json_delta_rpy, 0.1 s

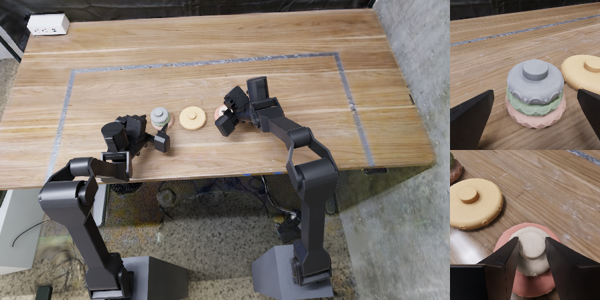R 513 -78 48, 55 53 -64, 70 -72 1, 25. L 486 167 44, 83 -44 -34, -46 -89 0, 80. Camera -13 -38 848, 43 -2 -90, -7 -100 -1

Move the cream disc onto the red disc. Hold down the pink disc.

{"right": {"position": {"x": 0.0, "y": -0.2, "z": -0.6}, "rotation": {"roll": 0.1, "pitch": 0.2, "yaw": 0.0}, "grip": 0.42}, "left": {"position": {"x": 1.0, "y": 2.8, "z": 13.7}, "rotation": {"roll": 2.2, "pitch": 4.0, "yaw": -1.2}, "grip": 0.84}}
